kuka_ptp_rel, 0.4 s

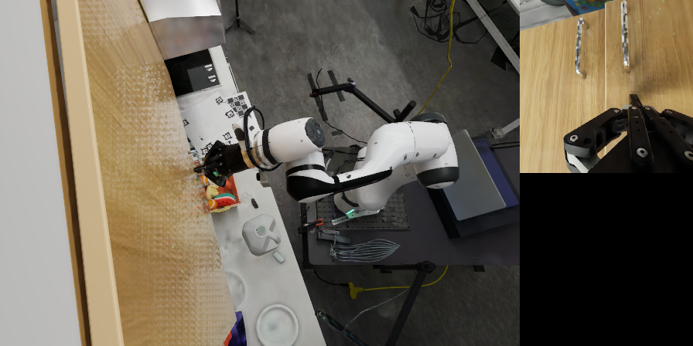R joints -5 -26 12 -114 2 146 7, 592 96 686, 84 6 -54, -6 100 2, 0. Camera 425 383 1474, 0 -33 -94, -100 -1 0

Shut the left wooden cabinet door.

PTP_REL {A1 -0.95, A2 0.07, A3 0.77, A4 0.25, A5 0.78, A6 -0.22, A7 -0.68}
